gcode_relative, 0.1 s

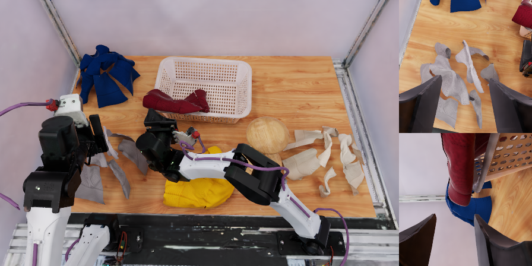R 367 187 143, 99 -1 -12, -12 -9 -99, 48. L 216 327 281, 87 16 -46, 18 -98 -1, 60. Camera -170 13 951, 51 3 -86, 2 -100 -2

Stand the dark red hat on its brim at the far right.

T1 G91 G1 X1.2 Y-6.7 Z0.8 A0.2 B-1.6 C-0.2 S47.6
T2 G91 G1 X0.0 Y0.0 Z0.0 A0.0 B0.0 C0.0 S59.7
